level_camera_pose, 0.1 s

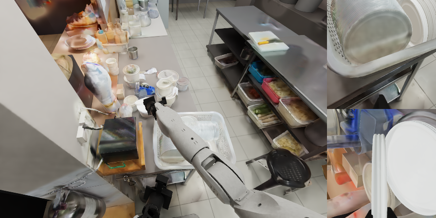R -107 731 618, -38 56 74, 24 83 -50, 10. L 2 693 142, 29 56 77, 93 0 -36, 0. Base. Head -8 53. Camera 896, 0 79 61, 100 0 0
R473683405462556574524583450010 L500673286529556577593500464000 B500500500 E500500

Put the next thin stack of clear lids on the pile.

R475685407463555575524584451005 E500499
